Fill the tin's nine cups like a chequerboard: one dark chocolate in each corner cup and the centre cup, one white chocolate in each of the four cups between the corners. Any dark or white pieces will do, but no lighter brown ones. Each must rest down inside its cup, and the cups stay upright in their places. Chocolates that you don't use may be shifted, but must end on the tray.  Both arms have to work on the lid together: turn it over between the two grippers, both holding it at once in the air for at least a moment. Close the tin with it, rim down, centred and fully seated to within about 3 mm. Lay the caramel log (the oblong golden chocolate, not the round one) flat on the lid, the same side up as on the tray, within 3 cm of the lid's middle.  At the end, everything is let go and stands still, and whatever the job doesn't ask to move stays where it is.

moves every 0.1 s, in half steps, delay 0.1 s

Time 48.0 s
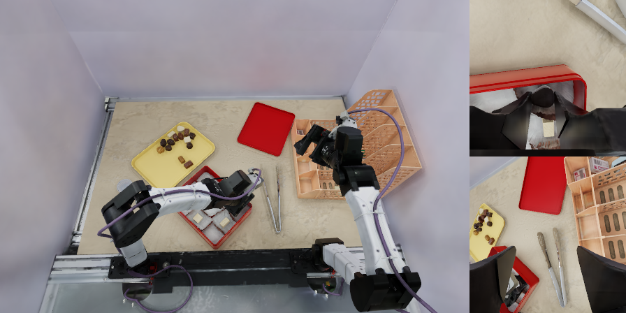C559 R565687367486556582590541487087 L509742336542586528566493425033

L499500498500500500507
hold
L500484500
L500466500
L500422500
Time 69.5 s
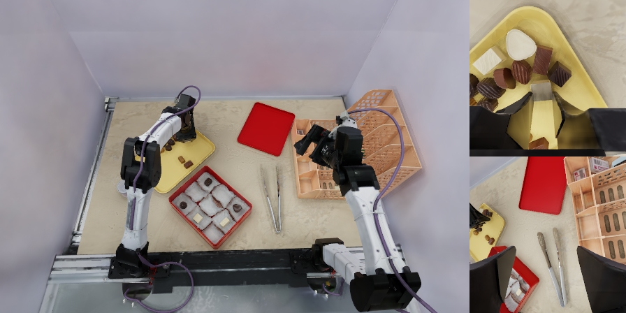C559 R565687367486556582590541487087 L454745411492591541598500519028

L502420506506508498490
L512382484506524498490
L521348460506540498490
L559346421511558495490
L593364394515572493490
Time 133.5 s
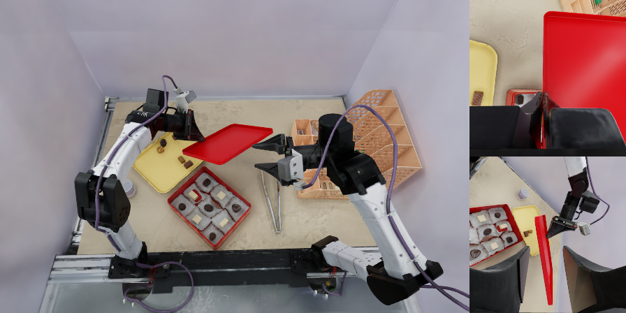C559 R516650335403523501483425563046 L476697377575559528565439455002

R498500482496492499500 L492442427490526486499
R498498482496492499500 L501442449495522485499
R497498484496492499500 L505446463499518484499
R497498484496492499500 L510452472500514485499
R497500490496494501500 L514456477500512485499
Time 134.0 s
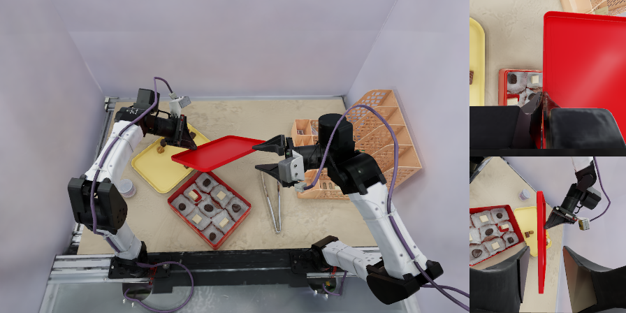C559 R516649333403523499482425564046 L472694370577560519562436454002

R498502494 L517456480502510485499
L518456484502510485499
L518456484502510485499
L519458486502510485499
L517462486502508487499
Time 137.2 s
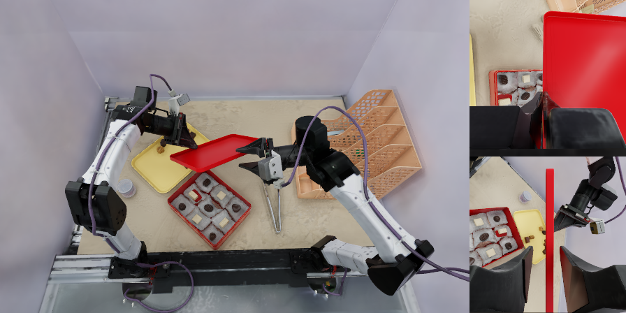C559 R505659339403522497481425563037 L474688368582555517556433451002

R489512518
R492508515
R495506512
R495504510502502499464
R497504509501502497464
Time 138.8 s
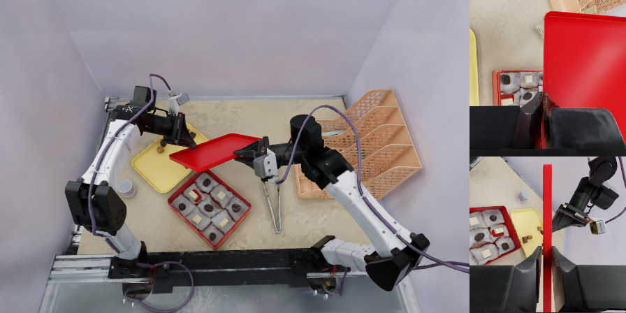C559 R503660341403522497481424562012 L473689368581556518557434451002

L503500497
L505500496
L503500495
L503500497
L503500497
L503500495
L503500497
L503500497
L503500497
L503500495
L503498495
L503498495
L503498495
L503498497
L503498497
L503498497
R500500500498500501514 L503498497
R500500500498500501511 L501498497
R500500500500500500510 L501498497
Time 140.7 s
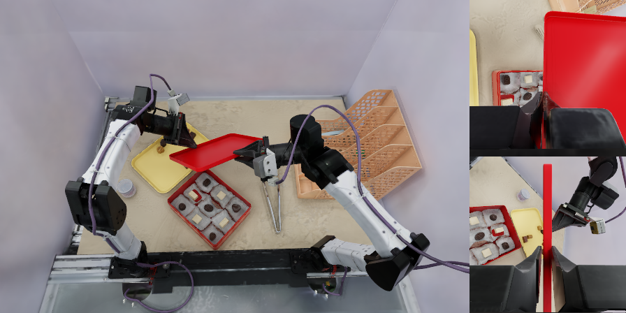C559 R504661342403525499481425564023 L474688367582554516554432451002

R496492495 L493504504
R494490494504496505500 L486508510504496505499
R492492496504496505500 L487508512504496505499
R491494499504496505500 L488506510504496505499
R490496501504496505500 L490506509504498505499
R490496501504496505478 L492506509504498505499
R490496501502496506478 L492506509504498505499
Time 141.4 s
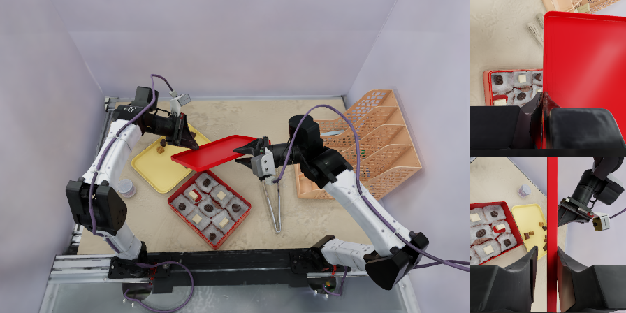C559 R504662343403525500481425564014 L475688367583554515553431451002

R491496499502496506487 L494506508
R492496496502496506490 L494506506
R492496496502496506490 L494506506
R492496496502496506490 L494504506
R492494496502496506490 L495504506
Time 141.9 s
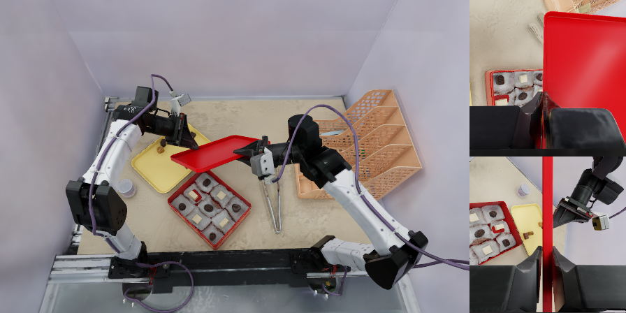C559 R503662343403525500481425564011 L475688367582555515554432451002

R494492495501496504490 L497502505
R496492495501496504490
R496492495503496503490
R496492495503496503490
R496490493503496503490
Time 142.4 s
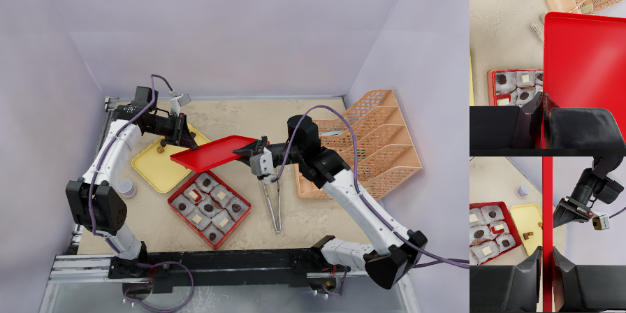C559 R503663343403524500482425564012 L474688367582555516555433451002

R496490495503496503490 L501500502500500500523
R496492495 L501500502500500500523
R498492494 L500500500500500500519
R503498501
R506502506 L494492506
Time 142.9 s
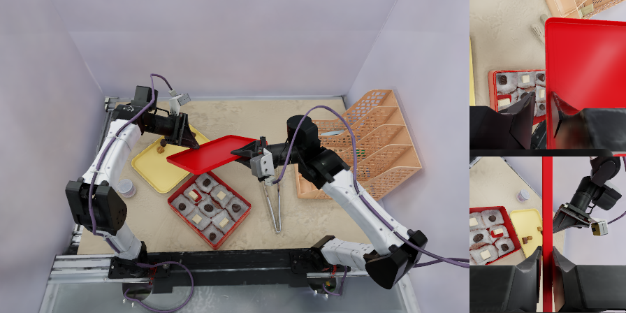C559 R502661342402522497481424563012 L474688368582555516555433450024

R506502506 L488484514
R506502506 L470468526
R503502503 L458458526
R503502503 L428476516510510512500
R503502503 L404498502521520521500
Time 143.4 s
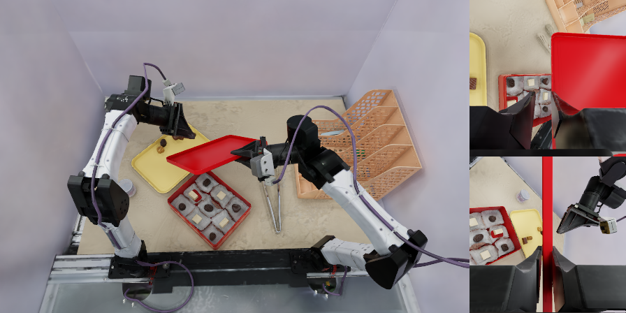C559 R502661342402522497481424563012 L468681377580556522558436450024

R501500504479504498490 L371528502543528537500
R498498507456508499490 L345546519559532549500
R494494508424512498490 L354578535567528555516
R493486511402514501490 L374600547567524555516
R490476503384514505490 L423616536556522545512
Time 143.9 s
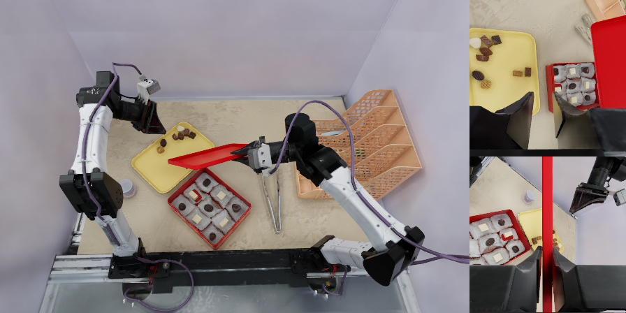C559 R501663344403523497484443581012 L440692383568566533565468431039

R492474494372514506490 L452600536552520540500
R486478494371512509490 L473570529547518531500
R479480498376510511490 L482550524541514525500
R478500505383510513490 L488532516533512519500
R481520506389510513490 L494524508525510513500
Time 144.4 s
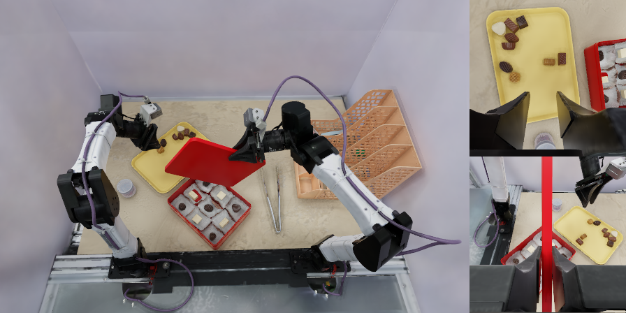C559 R499663346402517494496512599012 L433711385559570539562491422040

R485546507392510510490 L499512503518508509500
R486554509394508508490 L503506495513508507500
R485558513400508510490 L505498494510506505500
R488562514405508511490 L506494492508506504500
R489580512407508510490 L505490490508506504500
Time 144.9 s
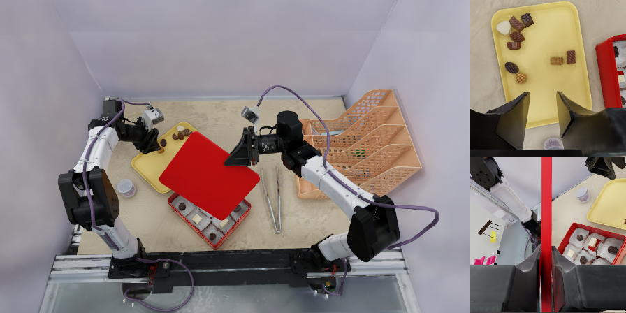C559 R496678347401510494502569572012 L433715387558570542561496421040

R491592511404510509490 L507490489505506503500
R493596511414508508490 L507490487505504503500
R495590510423508507490 L507490487505504503500
R497574511450508507490 L505492488505504503500
R500562508470506505490 L505496494
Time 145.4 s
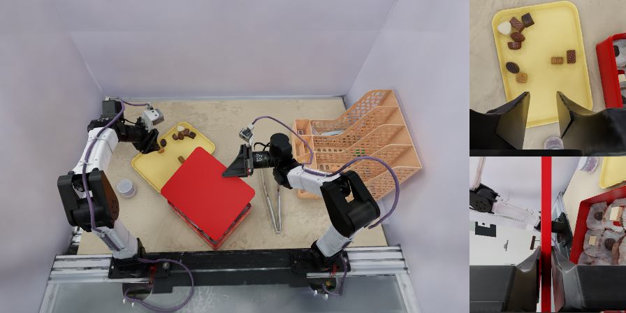C559 R495701348400508494506596526011 L433713386557570543561499421040

R500554508489506505490 L504502499
R500554508497504503490 L504506499
R502552508496504501490 L504506499
R502546508496504499490 L504504499
R502532506496504499490 L504504501
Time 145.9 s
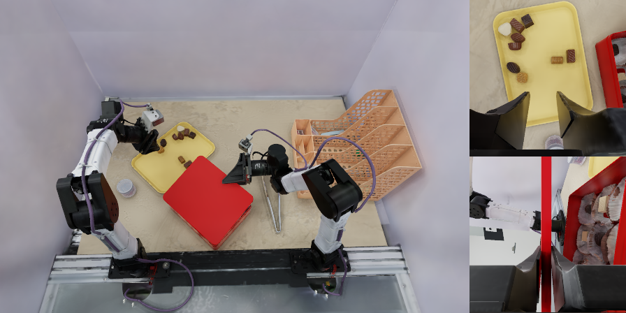C559 R495712348400507495506598520011 L433713385557570543560500420040

R504522505496504499490 L503504501
R504514505496504499490
R504512505494504500490
R504510505494504500490
R504510505494504500490
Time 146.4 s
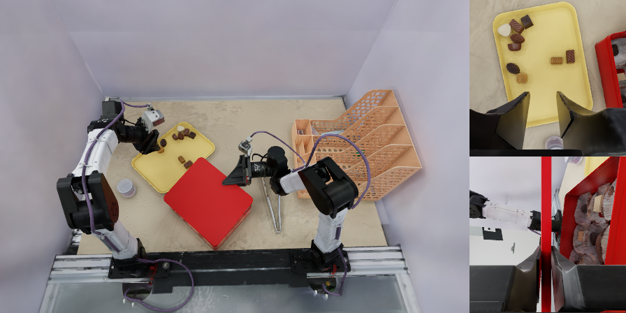C559 R494714348400506495505598521011 L433713385558570543560500420040

R504510505493504498490
R504510505493504498490
R504510505495504497490
R501508504
R501504502
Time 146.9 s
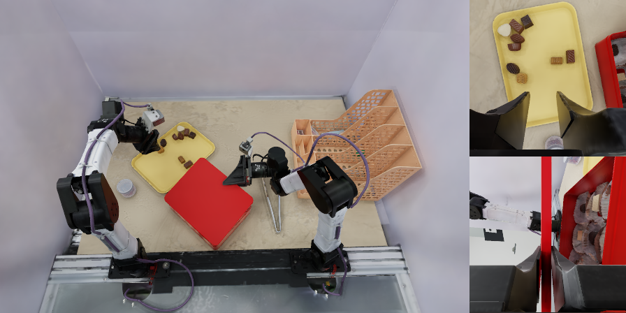C559 R495715348400507495506598519011 L433713385558570543560500420040

hold
hold
hold
hold
hold
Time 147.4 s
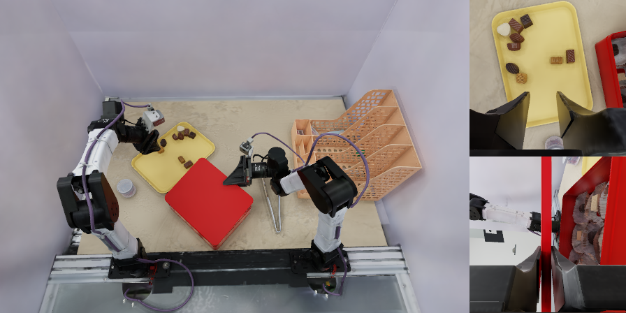C559 R495715348400507496506598518011 L433713385558570542560499420040

hold
R497506497501500502490
R494512495502500506490
R494522494
R494526494
R494522495504498505490
R495516497506498505490
R495512497505498503490
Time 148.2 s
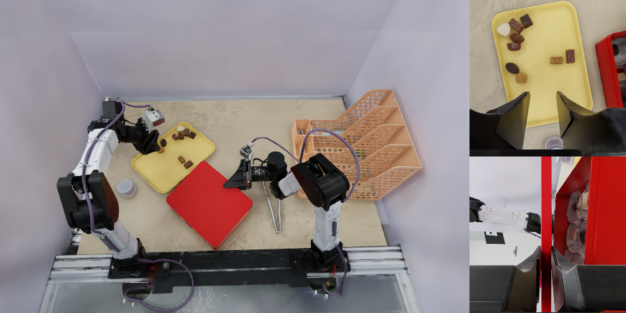C559 R495722348400507497506599515011 L433713385558570542560499420040

R495508497
R494500502505498503490
R492498507506498505490
R490498509505498503490
R489496512504500501490
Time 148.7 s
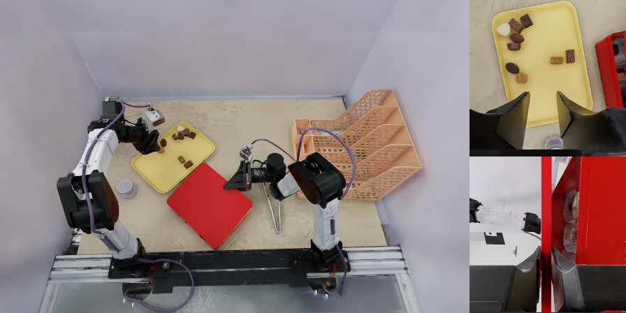C559 R495724348400507497507599514011 L433713385558570542560499420040

R488496514504500499490
R487500519501500496490
R489502518
R491504518500500494490
R492500513
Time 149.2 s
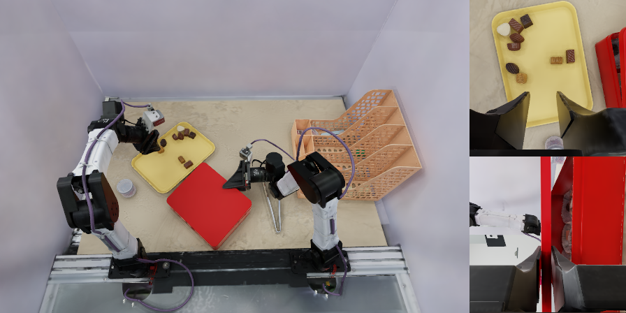C559 R495725349401510498510599510011 L433713385558570542560499420040

R491494511
R490492509508498500490
R490492507508498500490
R492492507508500500490
R495492504506500500490
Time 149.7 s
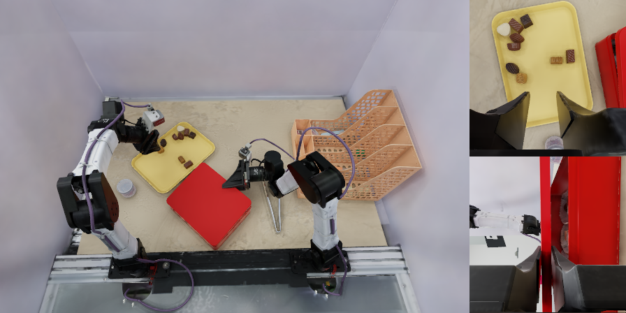C559 R494726350401511496511599510011 L433713385558570542560499420040

R497494505
R497494503
R499494503
R499494503
R499494503
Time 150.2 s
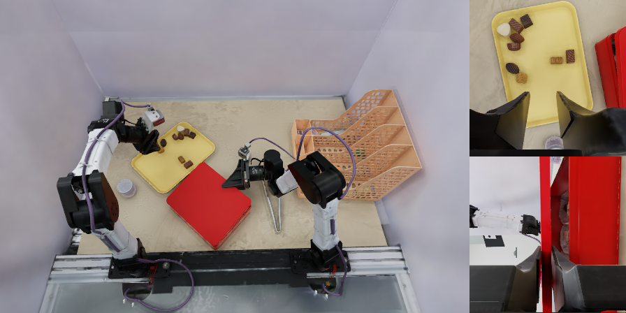C559 R494725350401512496511599511011 L433713385558570542560499420040

R499494503
R499496503
R499496503
R499496503
R499496503
R499496503
R499496503
R501496502
R501496502
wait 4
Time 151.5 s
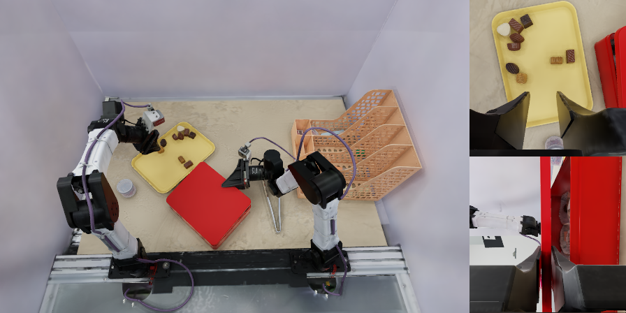C559 R494725351401511497511599512011 L433713385558570542560499420040

hold
hold
R499498498498500501514
R499498498498500501510
R502498499498498501512
